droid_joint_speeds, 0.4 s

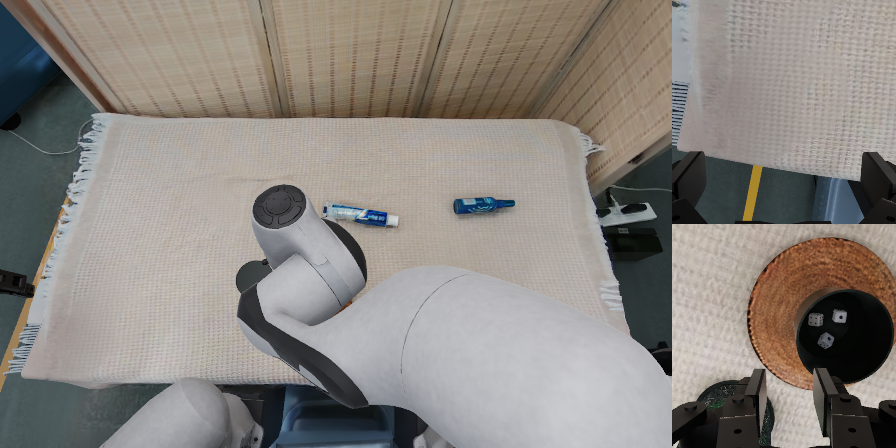R joints 62 0 -14 -144 4 142 64, 300 91 141, -6 0 -100, -90 -43 5, 28. L joints 49 -28 7 -149 4 121 -4, 215 571 284, 0 1 -100, 20 -98 0, 85. Camera 133 3 876, 37 3 -93, 6 -100 -1

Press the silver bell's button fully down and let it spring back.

[-0.15, -0.20, -0.10, -0.31, -0.07, 0.06, -0.25, 1.00, 0.00, 0.00, 0.00, 0.00, 0.00, 0.00, 0.00, 0.00]
